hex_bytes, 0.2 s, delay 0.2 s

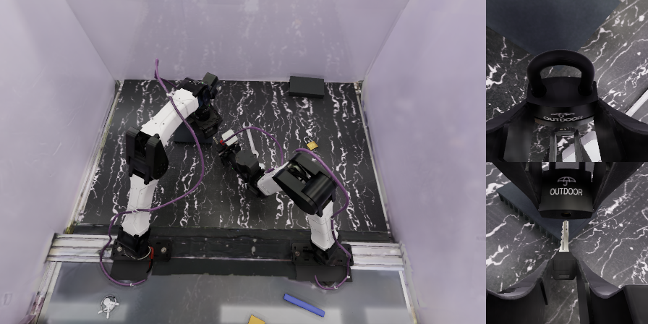R -87 845 499, -60 12 79, 79 -6 61, 25. L -135 833 564, -10 97 23, 80 -6 59, 55. Camera 929, 0 89 46, 100 0 0

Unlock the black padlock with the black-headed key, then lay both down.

7FB7FD801800800800FFF8028048007F78047FEDC6
